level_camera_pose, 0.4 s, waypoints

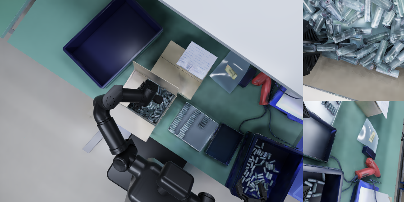R 574 1223 -396, 14 59 79, 98 0 -18, 108. L -104 1433 35, -39 86 -32, -28 -44 -85, 18. Camera 1513, 0 100 5, 100 0 0
R644806151514559579598500482108 L474858259461586468472456415018

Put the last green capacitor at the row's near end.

L472864257461586467472455415017
